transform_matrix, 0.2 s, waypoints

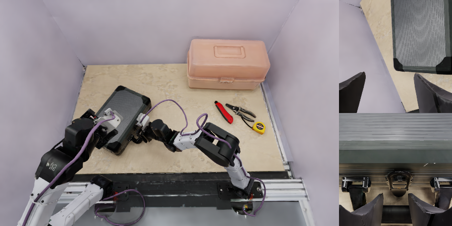R 289 168 37, 43 83 -37, 89 -46 -1, 38. L 208 296 290, 83 2 -56, -42 -65 -63, 73. Camera -83 7 925, 47 0 -88, -1 -100 -1
right matrix: 0.175 0.888 0.426 0.289 0.327 -0.461 0.825 0.168 0.929 -0.005 -0.371 0.037; gripper: 0.038
left matrix: 0.373 -0.415 0.829 0.208 -0.759 -0.651 0.015 0.296 0.534 -0.635 -0.558 0.290; gripper: 0.073

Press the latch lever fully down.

right matrix: 0.127 0.883 0.451 0.278 0.242 -0.469 0.850 0.144 0.962 0.001 -0.273 0.061; gripper: 0.060
left matrix: 0.373 -0.415 0.830 0.208 -0.759 -0.651 0.016 0.296 0.533 -0.636 -0.558 0.290; gripper: 0.072
